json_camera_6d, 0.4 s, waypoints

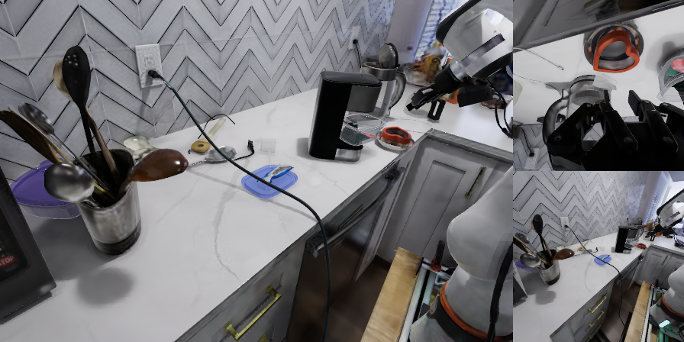R 529 -218 980, -32 39 86, -87 24 -43, 35. Camera 469, 6 -84 -53
{"arm": {"position": [0.529, -0.218, 0.980], "rotation": [0.370, 0.891, -0.263, -0.872, 0.236, -0.428], "gripper": 0.035}}

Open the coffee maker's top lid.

{"arm": {"position": [0.457, -0.226, 0.888], "rotation": [0.392, 0.903, 0.176, -0.575, 0.389, -0.720], "gripper": 0.000}}
